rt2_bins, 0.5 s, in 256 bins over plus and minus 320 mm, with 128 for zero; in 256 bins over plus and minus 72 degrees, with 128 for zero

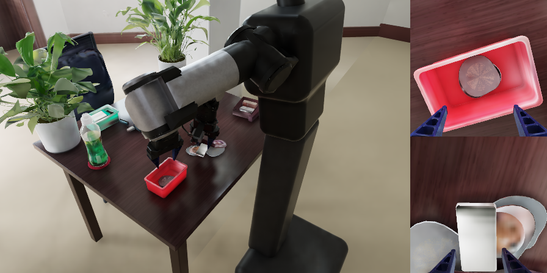R 272 62 28, 3 8 -100, 96 27 5, 45. L 267 292 111, 17 -5 -98, -26 -96 0, 66. Camera -315 841 843, 47 -63 -62, -81 -59 0

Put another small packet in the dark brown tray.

0 128 128 125 128 128 128 145 128 128 128 128 128 128 92
